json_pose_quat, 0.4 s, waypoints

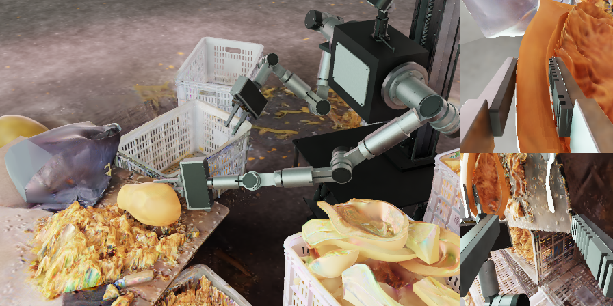R 451 -163 496, 69 47 -56, -57 -13 -81, 46. L 766 35 456, 84 -50 -21, -4 34 -94, 20. Camera 1018 1494 1583, -27 -78 -56, -95 32 0
{"right": {"position": [0.451, -0.163, 0.496], "rotation": [0.438, -0.732, 0.493, -0.174], "gripper": 0.046}, "left": {"position": [0.766, 0.035, 0.456], "rotation": [0.384, -0.288, 0.724, -0.496], "gripper": 0.020}}

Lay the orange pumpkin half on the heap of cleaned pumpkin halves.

{"right": {"rotation": [0.438, -0.731, 0.494, -0.174]}, "left": {"position": [0.754, 0.026, 0.451], "rotation": [0.417, -0.247, 0.728, -0.485], "gripper": 0.000}}
